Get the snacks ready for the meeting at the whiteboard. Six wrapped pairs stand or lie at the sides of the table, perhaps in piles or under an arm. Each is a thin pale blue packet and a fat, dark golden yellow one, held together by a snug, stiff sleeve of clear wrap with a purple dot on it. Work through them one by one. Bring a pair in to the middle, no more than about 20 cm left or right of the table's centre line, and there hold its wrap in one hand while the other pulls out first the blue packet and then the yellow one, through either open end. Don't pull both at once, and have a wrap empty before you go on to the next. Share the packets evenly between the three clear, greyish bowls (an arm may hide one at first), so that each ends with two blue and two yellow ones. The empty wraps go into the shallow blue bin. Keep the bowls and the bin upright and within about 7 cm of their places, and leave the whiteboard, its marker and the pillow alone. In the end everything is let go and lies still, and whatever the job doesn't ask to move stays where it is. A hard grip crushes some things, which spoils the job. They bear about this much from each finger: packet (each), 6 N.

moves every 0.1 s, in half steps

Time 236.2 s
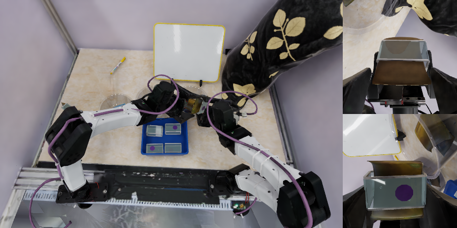C561 R529681363489553584480581446075 L524679359570553549527418550086

L508494498
L506494500
L506494500
L506494500
L504496500
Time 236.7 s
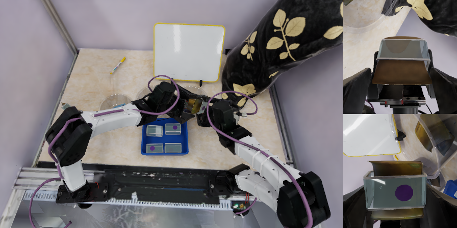C561 R529681363489553584480581446075 L524679358570553549527418550086

L504494500
L504496502
L502494504
L502494502
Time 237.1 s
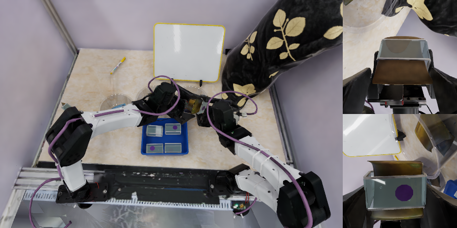C561 R530681363489553584480581446075 L524679358569553550527418550086

L502494502
L502494502
L502494502
L502494502
L502494502
L502496502
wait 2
